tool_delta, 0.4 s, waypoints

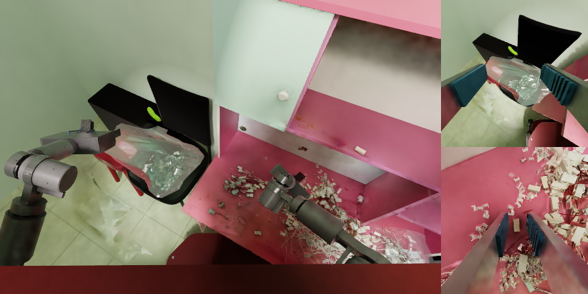R 298 797 323, 40 87 29, 59 -1 -81, 25. L -376 554 406, 0 67 74, 100 -1 2, 74. Base. Camera 846, 0 84 54, 100 0 0

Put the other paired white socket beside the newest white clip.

R487501523500500500501 L500500500500500500500
